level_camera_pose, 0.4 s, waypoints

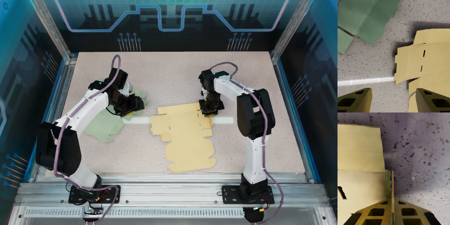R 189 926 522, 2 100 -8, 99 -1 14, 0. L -142 819 487, 38 90 21, 90 -41 13, 45. Camera 946, 0 86 50, 100 0 0
R547731381502600492599499514000 L465705372538590521590459513045

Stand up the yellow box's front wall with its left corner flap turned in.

R547732379502599489599500515000 L465705372538590522590459513045
